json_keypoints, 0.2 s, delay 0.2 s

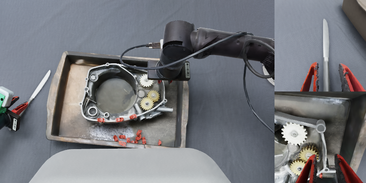R 439 -108 128, 0 0 -100, -3 -100 0, 21. L 410 314 51, 68 -39 -62, -50 -87 0, 30. Camera 147 7 885, 33 -5 -94, -3 -100 4
{"right": {"points": [439.4, -107.7, 247.9, 439.8, -87.6, 127.8, 438.5, -128.4, 128.0]}, "left": {"points": [327.9, 360.8, 125.7, 397.1, 292.2, 51.4, 421.9, 335.4, 51.3]}}

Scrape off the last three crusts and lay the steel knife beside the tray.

{"right": {"points": [440.3, -108.3, 228.6, 440.5, -87.6, 108.6, 439.9, -129.7, 108.7]}, "left": {"points": [328.3, 356.3, 100.6, 398.7, 288.6, 26.4, 423.0, 332.9, 26.2]}}
